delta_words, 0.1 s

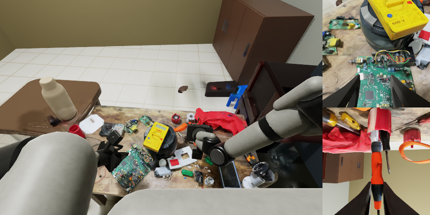R 161 594 442, 13 57 81, -99 1 14, 15. L -162 600 330, 53 62 58, 70 7 -71, 40. Base. Camera 746, -1 72 69, 100 1 0

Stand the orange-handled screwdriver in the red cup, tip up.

R left 8 away 9 tipaway 1 ccw 1 tipleft 1 close 15 L right 0 tipaway 0 open 1 B500500500
